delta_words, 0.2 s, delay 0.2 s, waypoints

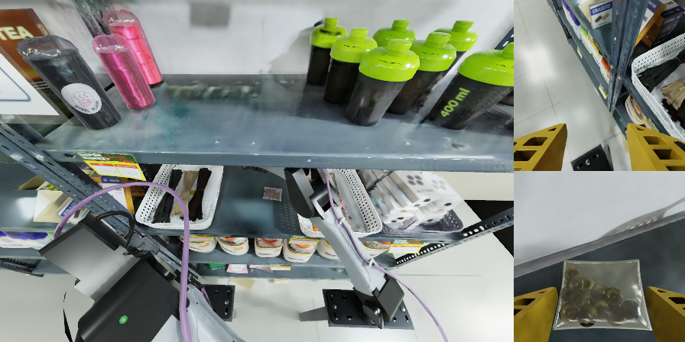R 12 566 551, 35 67 66, 91 -7 -41, 75. L -293 386 107, -69 64 34, 49 6 87, 48. Camera 603, -1 75 66, 100 1 0

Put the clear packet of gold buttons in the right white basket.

R right 3 up 6 away 3 tipaway 1 cw 1 close 2 L left 1 near 1 ccw 1 open 1
